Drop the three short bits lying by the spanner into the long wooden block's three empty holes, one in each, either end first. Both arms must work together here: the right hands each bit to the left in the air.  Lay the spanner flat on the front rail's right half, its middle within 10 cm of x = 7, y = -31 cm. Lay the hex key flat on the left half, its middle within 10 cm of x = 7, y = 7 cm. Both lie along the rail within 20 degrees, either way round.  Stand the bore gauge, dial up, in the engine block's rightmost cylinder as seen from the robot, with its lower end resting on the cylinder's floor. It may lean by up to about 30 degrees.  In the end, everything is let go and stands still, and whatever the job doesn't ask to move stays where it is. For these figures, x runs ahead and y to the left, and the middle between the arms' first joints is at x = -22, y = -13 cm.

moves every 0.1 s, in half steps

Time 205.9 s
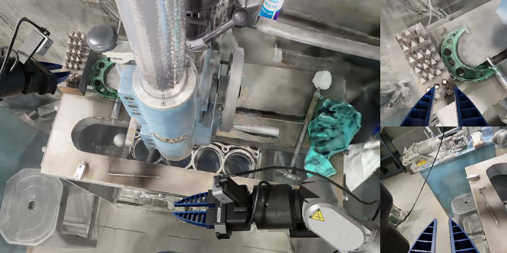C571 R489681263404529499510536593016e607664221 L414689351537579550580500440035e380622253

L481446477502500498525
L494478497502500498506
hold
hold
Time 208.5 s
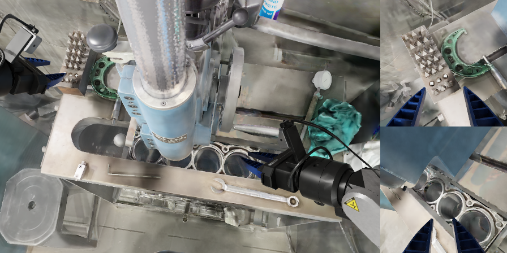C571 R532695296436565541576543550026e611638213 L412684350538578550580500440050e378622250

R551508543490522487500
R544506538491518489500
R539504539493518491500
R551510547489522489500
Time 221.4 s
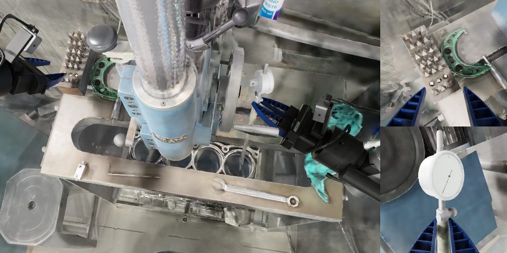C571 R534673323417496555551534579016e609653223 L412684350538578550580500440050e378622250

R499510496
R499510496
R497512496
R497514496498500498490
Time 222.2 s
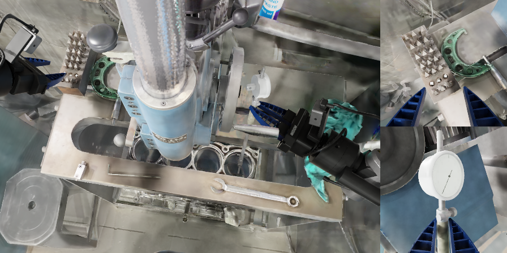C571 R533676322417497555551534579016e609654222 L412684350538578550580500440050e378622250

R499512496
R498512498
R498514498
R498516498498500498490
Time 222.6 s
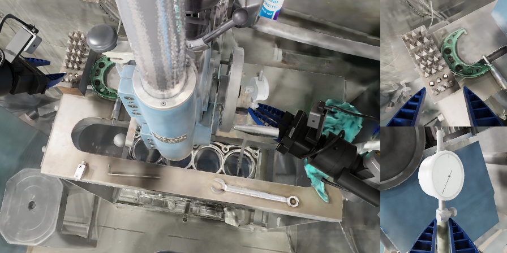C571 R532677321416497555551534579016e609655222 L412684350538578550580500440050e378622250

R500514500
R500514502
R500512504
R498514504498498498490
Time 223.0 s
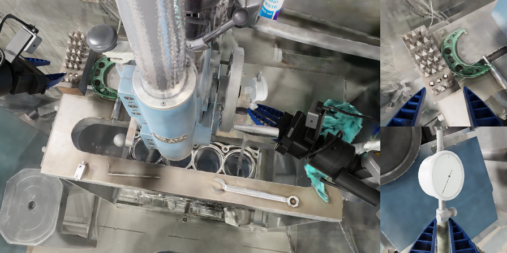C571 R532680322416498555551534579016e608656223 L412684350538578550580500440050e378622250

R498510502
R500508504
R500510504
R499512506
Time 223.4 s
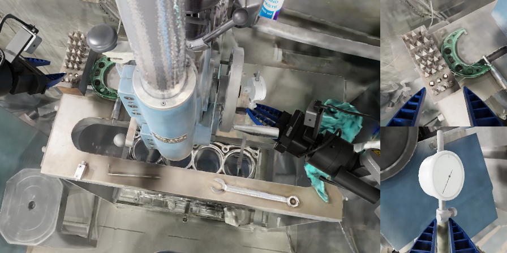C571 R532681323416498554551534579016e608656224 L412684350538578550580500440050e378622250

R500510504
R500510504498500498490
R499512506
R499512508
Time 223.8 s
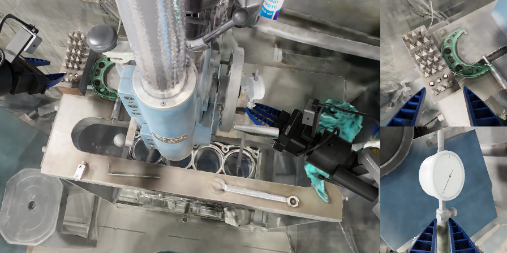C571 R532682323416499554551534579016e608657225 L412684350538578550580500440050e378622250

R499510506498500498490
R500510504
R499512506500498496490
R499514506
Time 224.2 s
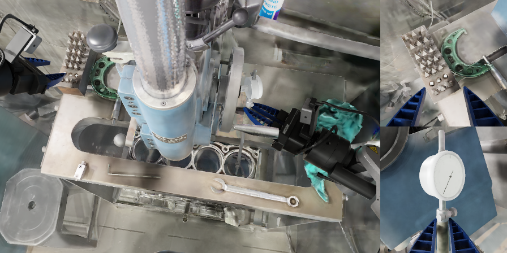C571 R531684324415501553550534579016e607658227 L412684350538578550580500440050e378622250

R501508506
R500508502
R496510500500500496490
R494514499
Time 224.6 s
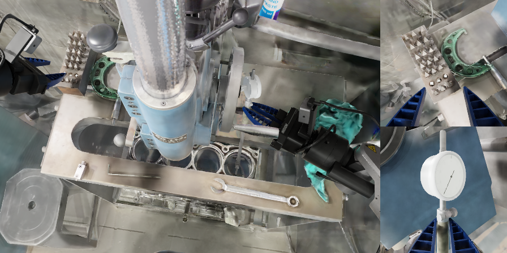C571 R530685325415502553551534579016e607658227 L412684350538578550580500440050e378622250

R496510500500500496490
R494510497500500496490
R492510497501498494490
R494512497
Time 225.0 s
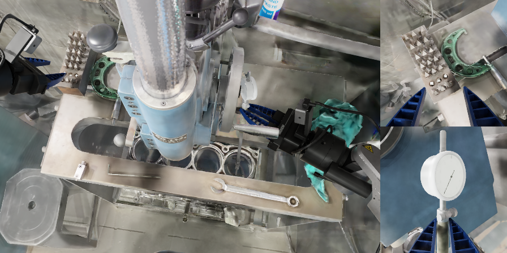C571 R529686325415503553551532580016e606658228 L412684350538578550580500440050e378622250

R496508498
R496510498499500496490
R494512497
R496508498
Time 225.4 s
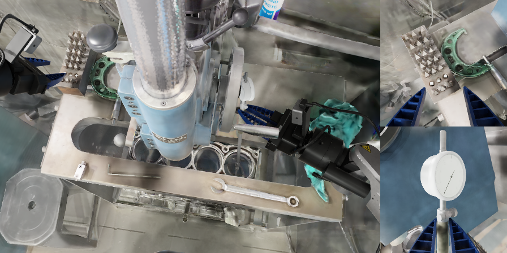C571 R528688324415505553551532580016e606658228 L412684350538578550580500440050e378622250

R498504498
R498504498
R500504498
R500504498
R500504498
R502504500
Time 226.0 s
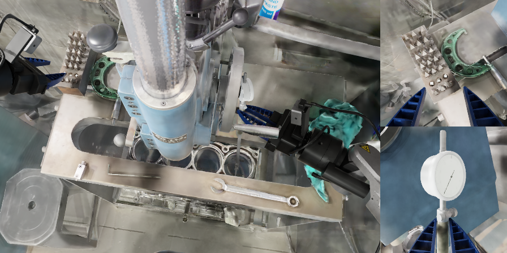C571 R528688324415505552551531580016e606658228 L412684350538578550580500440050e378622250

R502504500
hold
hold
R499508494503500494490
R496516487503498490490
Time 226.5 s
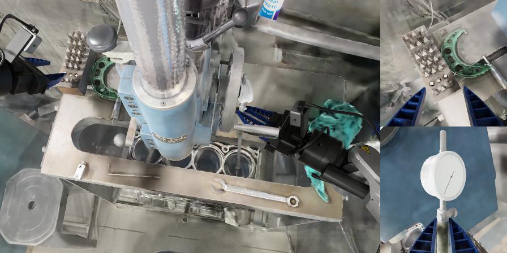C571 R528689323415507552552529580016e607657227 L412684350538578550580500440050e378622250

R491528475504498486490
R488538468504498480490
R487544462505498476490
R487544460505498476490
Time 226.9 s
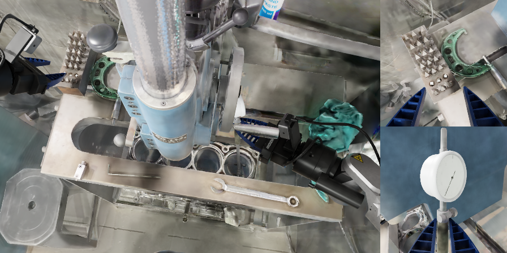C571 R525695318416516552554520582016e608656225 L412684350538578550580500440050e378622250

R487546460505498476490
R488540464504498480490
R493528475504498486490
R495524479501498488490
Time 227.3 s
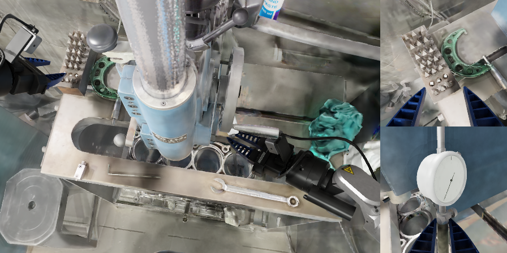C571 R523704311418526551554509583016e609653222 L412684350538578550580500440050e378622250

R496524481501498488490
R494518483503498490490
R496514487503500492490
R497514490501500492490
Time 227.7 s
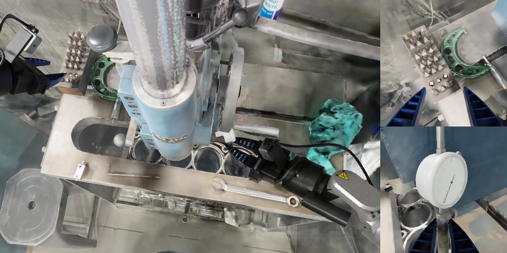C571 R522707308419530551554504584016e609653221 L412684350538578550580500440050e378622250

R499510492
R499506494500500496490
R497508494
R497510492500500496490
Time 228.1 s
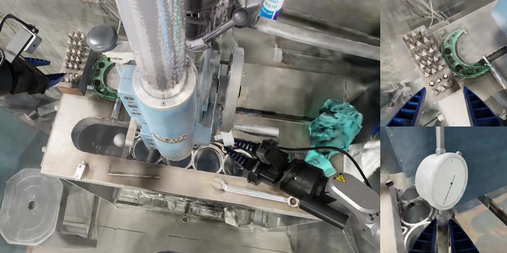C571 R521708307420532551554502584016e610652221 L412684350538578550580500440050e378622250

R499510492501500494490
R499508494
R498504498
hold
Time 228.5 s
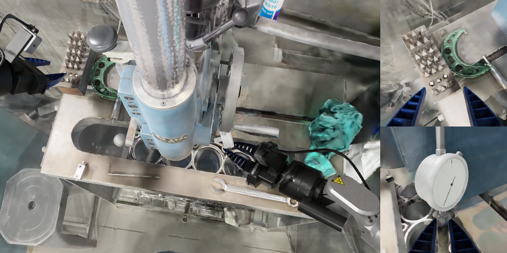C571 R521710306421534551554500584016e610652220 L412684350538578550580500440050e378622250

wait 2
R498504498
R498508500
R500510500
R500510500
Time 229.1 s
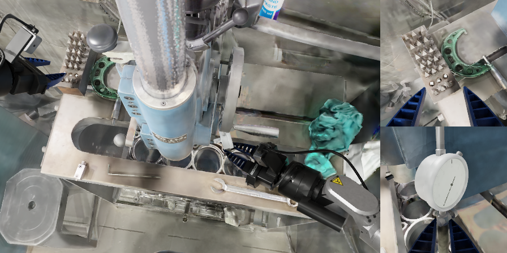C571 R521711306421534551554500584016e610653221 L412684350538578550580500440050e378622250

R500510500
R500510500
R502514500498500498490
R502516498
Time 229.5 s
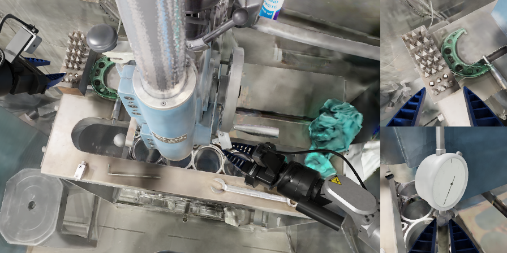C571 R520712306420534550553499585016e609653221 L412684350538578550580500440050e378622250

R500500500500500500490
R500500500
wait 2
R500502500500500500521
R500502500500500500521
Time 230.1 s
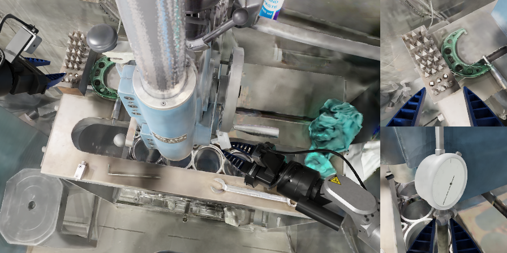C571 R520711306420534550553499585026e609654221 L412684350538578550580500440050e378622250

R500502500500500500516
hold
hold
hold
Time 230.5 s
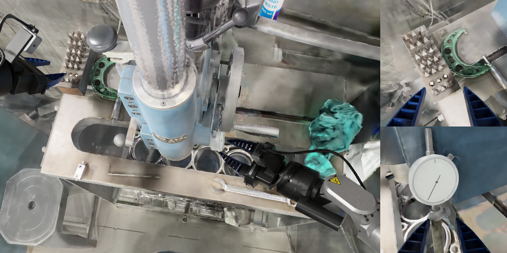C571 R520712306420534550553499585035e609653221 L412684350538578550580500440050e378622250

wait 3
R507496495
R513492492
R531480482500500500519
R541470475500500500519
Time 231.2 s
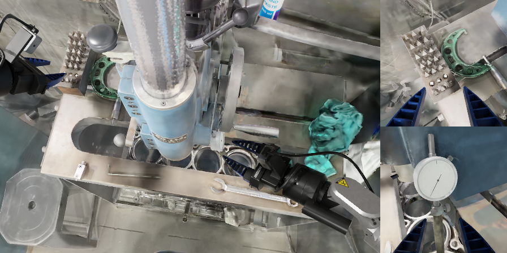C571 R524709303420533550553500585048e610650217 L412684350538578550580500440050e378622250

R550462470500502498522
R552456468500500498513
R541466475498500498506
R530478484
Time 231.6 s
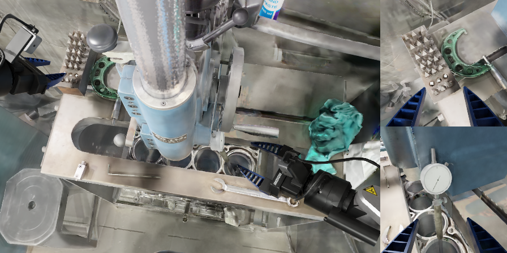C571 R533701298421534550553499585065e612641210 L412684350538578550580500440050e378622250

R513488490
R504496497
hold
hold
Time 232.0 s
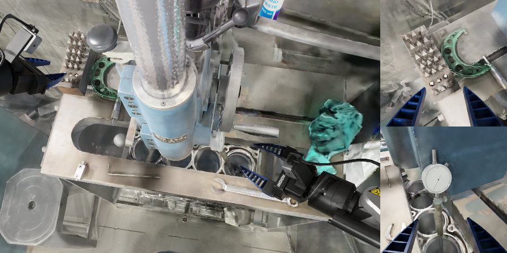C571 R534701297421534550553500585065e612639209 L412684350538578550580500440050e378622250

hold
hold
hold
hold
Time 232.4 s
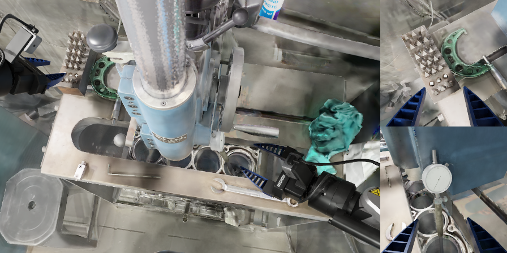C571 R534701297421534550553499585065e612639209 L412684350538578550580500440050e378622250

hold
hold
hold
hold
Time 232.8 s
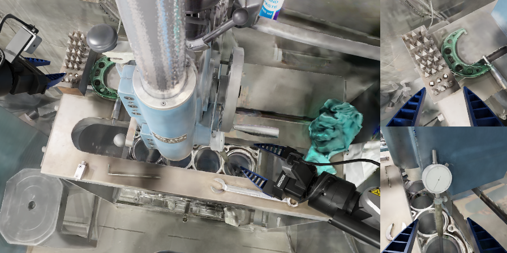C571 R534700297421534550553499585065e612639209 L412684350538578550580500440050e378622250

hold
hold
hold
hold
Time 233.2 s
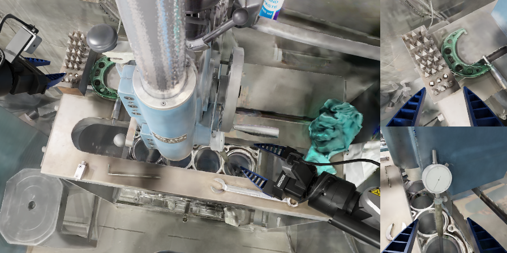C571 R534700297421534550553499585065e612639209 L412684350538578550580500440050e378622250

done
